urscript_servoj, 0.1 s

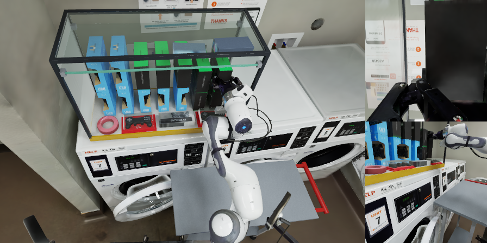R joints 106 -62 -93 -75 -56 168 -7, 818 -298 273, 99 6 -14, -6 100 0, 60. Camera 4 -12 1028, 58 -8 -81, -5 -100 7
servoj([1.8547, -1.0764, -1.6185, -1.3106, -0.9807, 2.9282, -0.1189])
rq_move(82)

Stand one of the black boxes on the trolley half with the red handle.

servoj([1.8539, -1.0762, -1.6169, -1.3159, -0.9805, 2.9303, -0.1174])
rq_move(198)
